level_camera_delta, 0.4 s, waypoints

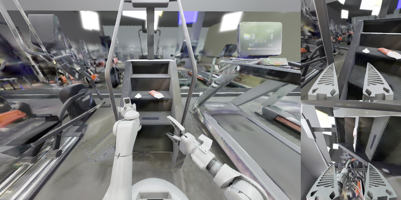R 110 392 361, -50 9 86, 5 100 -7, 118. L -201 402 588, -35 34 87, 93 0 38, 119. Base. Head 0 30. Camera 1288, 0 50 87, 100 0 0

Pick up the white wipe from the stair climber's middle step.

R500500500500500500499 L500500500 B519503493
